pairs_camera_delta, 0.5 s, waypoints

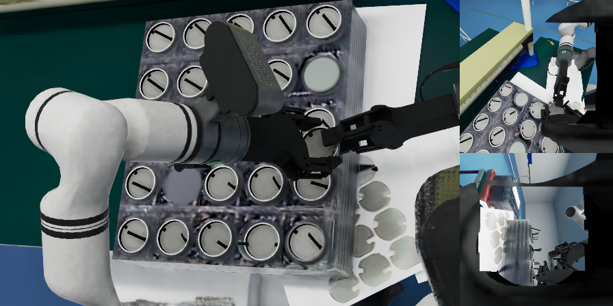R 124 -14 823, -91 25 33, -39 -28 -87, 30. L 102 -11 822, 73 4 68, 36 83 -43, 47. Camera 902, -40 -28 -87

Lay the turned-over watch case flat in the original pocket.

R: position x=+31 y=-8 z=-9 rotation rx=+0.2 ry=+0.3 rz=-0.2 grip=+1 | L: position x=-59 y=+10 z=+24 rotation rx=-0.2 ry=+0.0 rz=-0.1 grip=-6
